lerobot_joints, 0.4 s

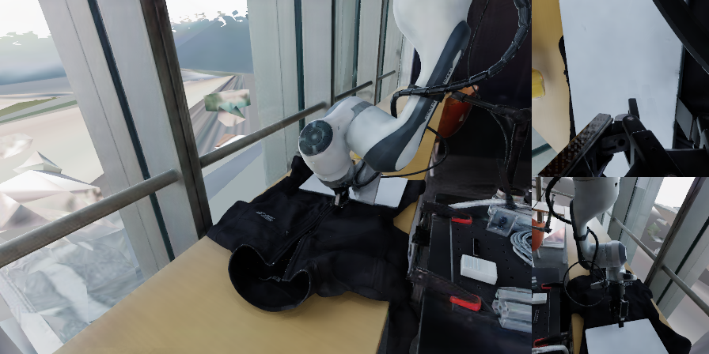R joints -6 38 11 -115 -71 123 59, 556 -103 38, 2 -72 -70, -2 70 -72, 40. Camera 338 575 418, 55 -72 -41, -81 -57 -9
{"j1.pos": -6.0, "j2.pos": 38.2, "j3.pos": 11.1, "j4.pos": -115.2, "j5.pos": -71.4, "j6.pos": 123.0, "j7.pos": 58.8, "grip.pos": 45}

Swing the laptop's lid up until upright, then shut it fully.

{"j1.pos": -3.5, "j2.pos": 36.3, "j3.pos": 10.0, "j4.pos": -116.0, "j5.pos": -73.1, "j6.pos": 116.5, "j7.pos": 59.7, "grip.pos": 46}
